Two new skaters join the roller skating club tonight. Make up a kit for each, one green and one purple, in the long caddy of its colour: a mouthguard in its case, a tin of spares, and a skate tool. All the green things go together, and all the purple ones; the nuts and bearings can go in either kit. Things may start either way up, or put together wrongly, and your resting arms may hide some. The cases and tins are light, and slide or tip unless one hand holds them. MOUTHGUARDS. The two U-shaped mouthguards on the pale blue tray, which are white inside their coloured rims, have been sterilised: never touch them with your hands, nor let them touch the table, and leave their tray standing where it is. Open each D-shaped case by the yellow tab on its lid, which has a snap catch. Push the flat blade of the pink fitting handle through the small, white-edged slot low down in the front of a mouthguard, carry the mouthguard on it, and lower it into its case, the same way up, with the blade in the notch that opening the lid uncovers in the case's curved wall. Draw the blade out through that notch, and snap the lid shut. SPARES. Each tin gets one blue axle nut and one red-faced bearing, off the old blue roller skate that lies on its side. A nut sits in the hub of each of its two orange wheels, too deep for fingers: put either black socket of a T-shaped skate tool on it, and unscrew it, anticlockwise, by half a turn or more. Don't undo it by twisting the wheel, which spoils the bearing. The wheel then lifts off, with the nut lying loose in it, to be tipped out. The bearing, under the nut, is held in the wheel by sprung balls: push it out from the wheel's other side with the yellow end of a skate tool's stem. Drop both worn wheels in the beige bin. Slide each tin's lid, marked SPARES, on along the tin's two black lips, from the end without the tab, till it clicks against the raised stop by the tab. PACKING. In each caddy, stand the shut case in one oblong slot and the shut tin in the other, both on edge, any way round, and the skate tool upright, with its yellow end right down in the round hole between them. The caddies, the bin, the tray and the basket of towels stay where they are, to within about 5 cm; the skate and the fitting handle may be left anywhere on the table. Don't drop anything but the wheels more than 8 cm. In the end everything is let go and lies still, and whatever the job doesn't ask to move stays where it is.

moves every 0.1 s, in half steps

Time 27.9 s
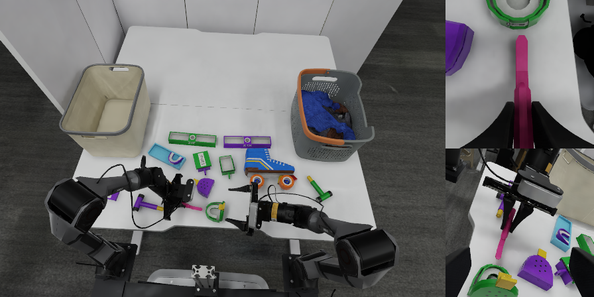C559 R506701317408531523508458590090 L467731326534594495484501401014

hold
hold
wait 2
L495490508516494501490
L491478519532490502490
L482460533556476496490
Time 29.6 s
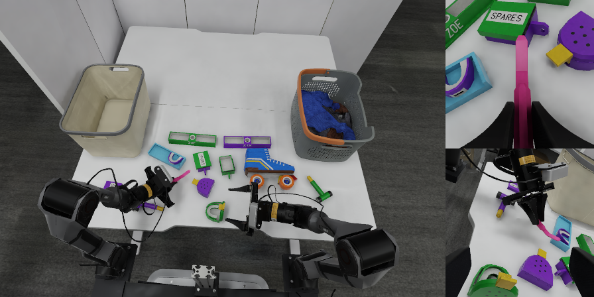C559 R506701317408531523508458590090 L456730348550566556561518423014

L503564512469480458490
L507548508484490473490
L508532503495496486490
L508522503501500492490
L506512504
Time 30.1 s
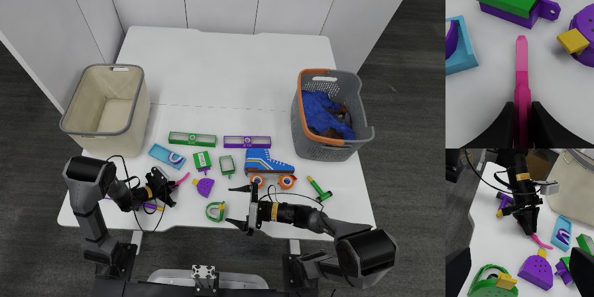C559 R506701317408531523508458590090 L457739349556565551568500427014

L504504506
hold
hold
hold
L500502500500498498520
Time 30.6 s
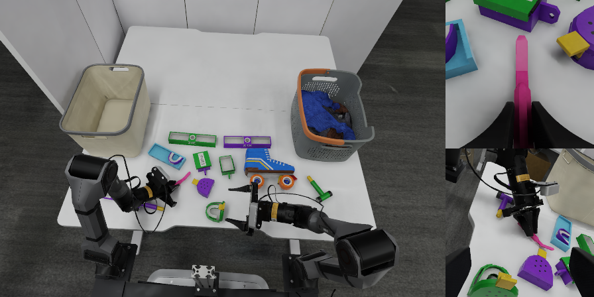C559 R506701317408531523508458590090 L457739350556564552568500426017

L500502500500498500520
L500502500500500500514
hold
hold
hold
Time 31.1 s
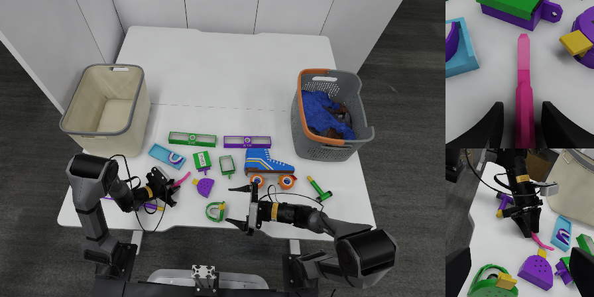C559 R506701317408531523508458590090 L457740350556564552568500427032

hold
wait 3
R517552507473506488460 L493480492
R535602515446512476460 L487460485
R547642516425514468460 L480446477
R553654514419514466460 L478446470
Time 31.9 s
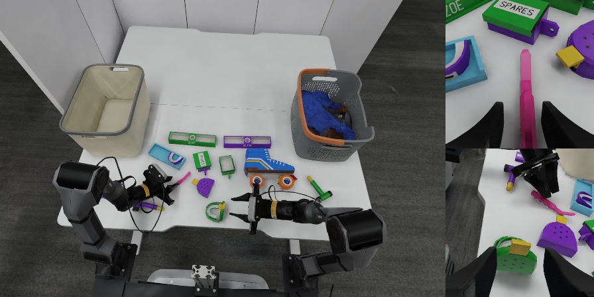C559 R511716319414548517510484598034 L455732349557562554568501426032

R537604507446508476460 L482468473494498502500
R520554500473504488475 L489488481494498502500
R508518495492500497494 L493500488494498502500
R504508496 L495502490
R504506496 L495502492
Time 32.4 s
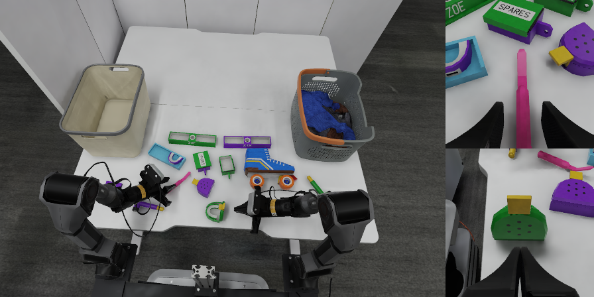C559 R514725320418557511513500599000 L454729347556564553568501426032

R504506496 L496502494
R504504498 L496502494
R502502498 L498502496
hold
hold
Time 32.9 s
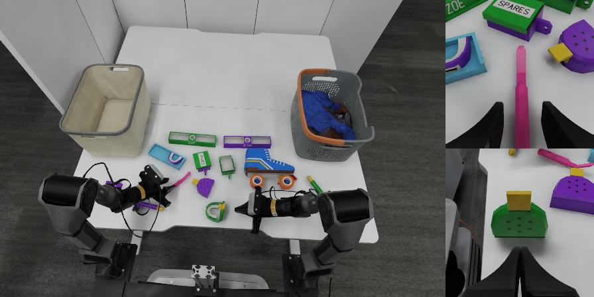C559 R514726320418557511513500599000 L453729346556565552568500427032

hold
R488504499
R476508500
R458504501
R444500506
R439492513
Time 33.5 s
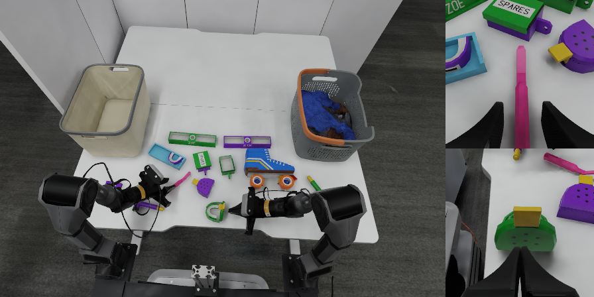C559 R508726319418556509511500599000 L453729346556565552568500427032

R439486515
R439488515
R437490513
R437500513498504500500
R437512513
